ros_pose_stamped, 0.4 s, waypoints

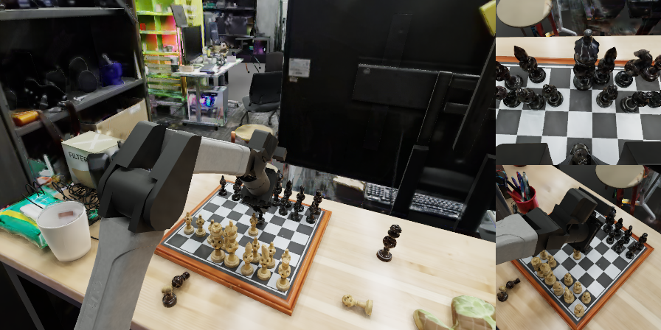R 528 -50 75, 65 0 -76, 0 -100 -1, 18. Camera -73 -256 566, 81 33 -49, 39 -92 3
pose: {position: {x: 0.5278, y: -0.0496, z: 0.0751}, orientation: {x: -0.938, y: 0.003, z: -0.347, w: 0.003}}
gripper: {position: 0.0185}

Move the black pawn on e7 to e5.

pose: {position: {x: 0.5298, y: -0.0474, z: 0.0672}, orientation: {x: -0.936, y: 0.010, z: -0.351, w: 0.002}}
gripper: {position: 0.0120}
